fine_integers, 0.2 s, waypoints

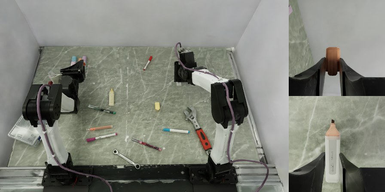R 485 -200 49, 67 7 -74, 5 -100 -5, 23. L 506 293 133, 99 11 -2, 2 1 100, 23. Camera -180 15 950, 52 -3 -85, -2 -100 3
48474,-19997,4906,-28784,-393,-11000,2336,50583,29263,13283,11640,13019,12752,2295

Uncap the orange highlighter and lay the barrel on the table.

48161,-21021,2053,-29433,-515,-10628,0,50561,29180,13486,11630,12916,12718,0
